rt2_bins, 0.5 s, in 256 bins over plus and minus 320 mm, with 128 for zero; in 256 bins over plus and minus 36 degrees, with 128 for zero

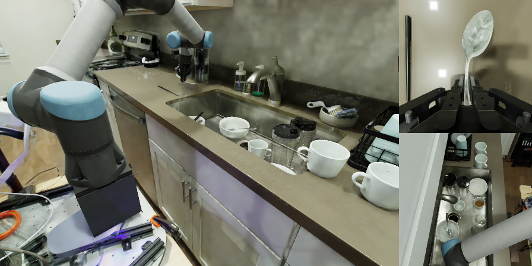R 637 504 56, 0 22 -98, 100 1 0, 8. Camera -41 -499 362, 54 68 -50, 78 -63 0

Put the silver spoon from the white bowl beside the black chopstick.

0 128 128 119 128 128 128 254
